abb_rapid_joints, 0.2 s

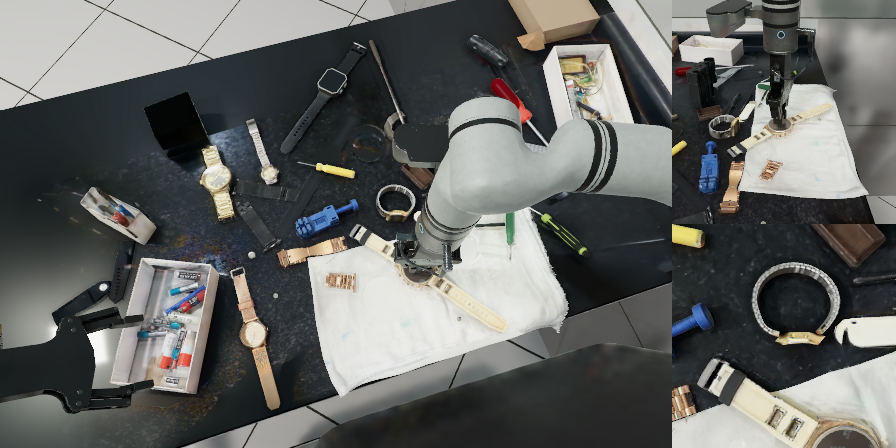R joints 57 98 -129 -90 -119 -93 268, 284 -109 35, 0 0 -100, -31 -95 0, 15. L joints -12 -64 100 65 52 96 -76, 247 250 182, 0 -82 -58, -100 0 0, 62. Camera 130 65 703, 35 -11 -93, -29 -96 0
T_ROB_R: MoveAbsJ [56.7,98.2,-129.2,-90.0,-119.3,-93.1,268.2], vmax, fine, tool0;
T_ROB_R: g_MoveTo 15.2;
T_ROB_L: MoveAbsJ [-11.6,-63.6,99.5,65.2,52.2,95.6,-76.0], vmax, fine, tool0;
T_ROB_L: g_MoveTo 62.4;

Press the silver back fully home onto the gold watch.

T_ROB_R: MoveAbsJ [56.1,98.5,-129.9,-89.4,-119.9,-92.1,267.8], vmax, fine, tool0;
T_ROB_R: g_MoveTo 15.0;
